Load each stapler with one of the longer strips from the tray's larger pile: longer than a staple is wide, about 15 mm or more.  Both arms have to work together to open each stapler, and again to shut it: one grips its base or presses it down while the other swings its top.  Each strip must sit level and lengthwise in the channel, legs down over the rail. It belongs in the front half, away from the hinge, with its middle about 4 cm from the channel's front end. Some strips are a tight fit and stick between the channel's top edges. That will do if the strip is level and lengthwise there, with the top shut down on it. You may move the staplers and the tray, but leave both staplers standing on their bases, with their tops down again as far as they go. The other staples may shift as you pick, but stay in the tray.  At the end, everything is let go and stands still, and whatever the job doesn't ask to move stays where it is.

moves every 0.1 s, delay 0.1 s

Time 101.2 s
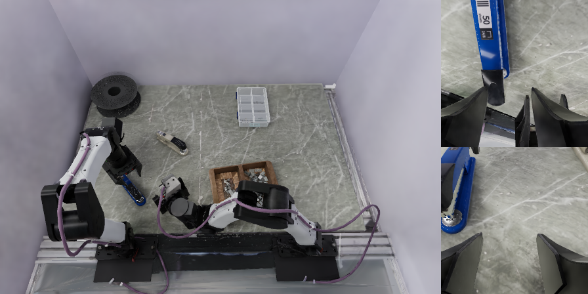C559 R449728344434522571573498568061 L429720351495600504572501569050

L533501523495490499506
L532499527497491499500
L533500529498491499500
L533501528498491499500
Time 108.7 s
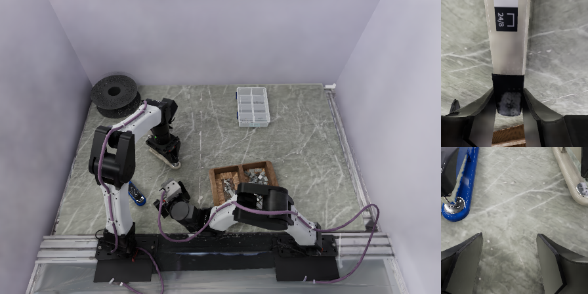C559 R450731341433524570571497570061 L459731377494599491556511582028

R506491502 L483482474507511498490
R503490501 L482483473507511498490
R501491501 L483485474507511498490
R500496500 L484487476507511498490
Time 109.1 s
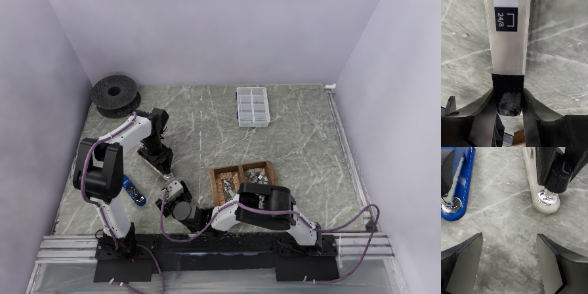C559 R452730341434524571572497569061 L453729365494599492561510579028

L486489481507510499490
R501504500 L488491486506510499490
R501504500 L491492490506509499490
R500504500 L493492494506508499490
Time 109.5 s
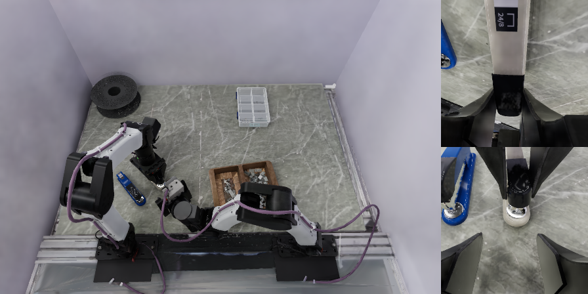C559 R452728342434522571573498568061 L448729354494600493566509574028

R500503499 L495495499506506499490
R500503499 L497497504505505499490
R500503499 L499499507505504499490
R500503500 L500500508505504499490
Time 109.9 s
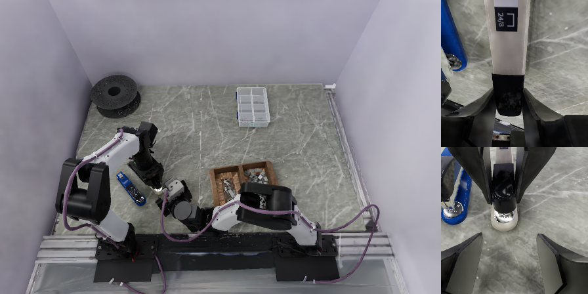C559 R452728342434522571573498568061 L446730350495600494568508572028

R500503500 L500501507505504499490
R500502500 L499502507504504499490
R500502499 L499501506504504500490
R499502499 L500501506504504500490
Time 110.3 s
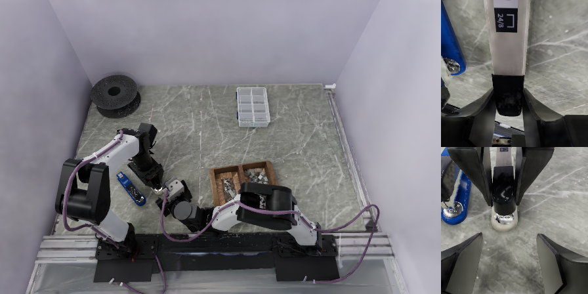C559 R452728342434522571573498568061 L446731350495600495569507572028

R499502499 L500501506503504500490
R500502500 L500501507503504500490
R500502500 L500501507503504500490
R500502500 L500501506503504500490
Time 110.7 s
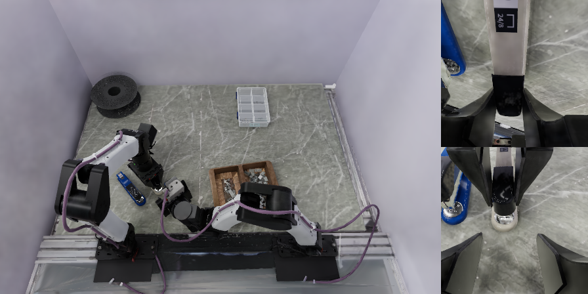C559 R452728342434522571573498568061 L446731350496600496569506572028

R500502500 L500501506503503500490
R500502500 L499501506503502500490
R500502500 L500500506
R499502499 L500500505
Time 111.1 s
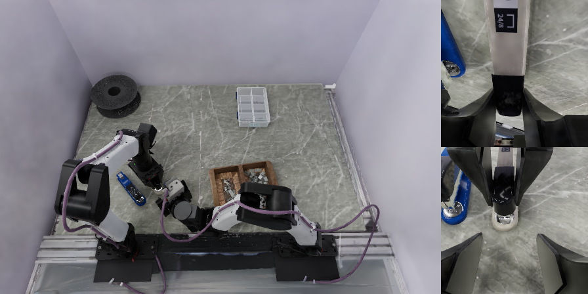C559 R452728342434522571573498568061 L446731350496600496571505570028

R499502499 L500500505
R499502499 L499500505
L500500505
L500500505
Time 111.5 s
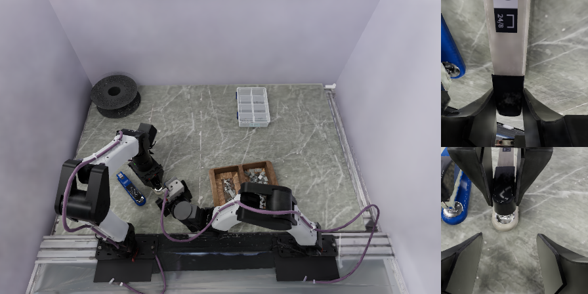C559 R452728342434522571573498568061 L446731351496600497572505569028

L500500505
L500500505
L500500505
L500500505
L500500505
L499500504
L499500504
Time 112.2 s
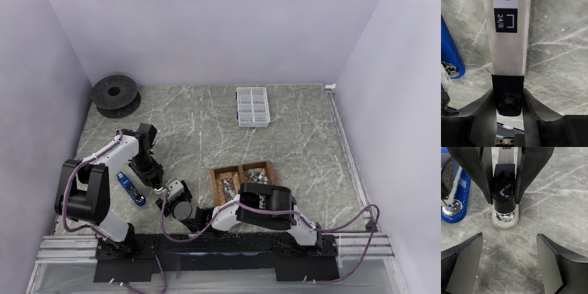C559 R452729342434523571573498568061 L446731351496600497572505569028

L499500504
L499500503
L499499503
L499499501
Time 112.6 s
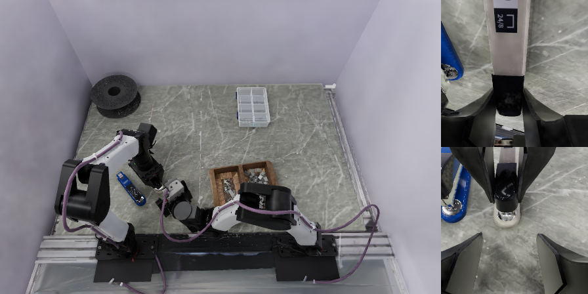C559 R452729342434523571573498568061 L446732351496600498572504569028

hold
hold
R492504506
R487509511
R483512513
